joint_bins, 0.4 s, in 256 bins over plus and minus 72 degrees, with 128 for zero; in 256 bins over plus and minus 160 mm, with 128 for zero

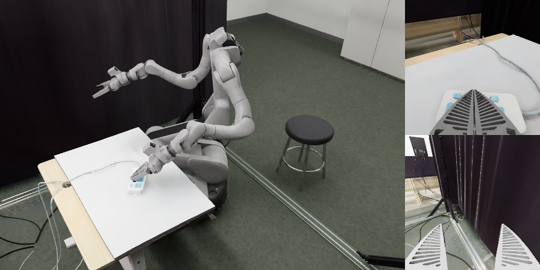R joints -67 -1 0 -103 1 -55 0, 516 -230 109, 91 0 -41, 1 -100 1, 119. L joints 113 31 -47 -120 -25 58 -30, 204 563 45, 78 3 -62, 3 -100 -1, 0. Base. Camera -50 1885 1187, -5 -82 -56, -100 6 0

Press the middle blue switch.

128 128 128 128 128 128 128 253 124 132 127 128 127 135 128 0 128 128 128
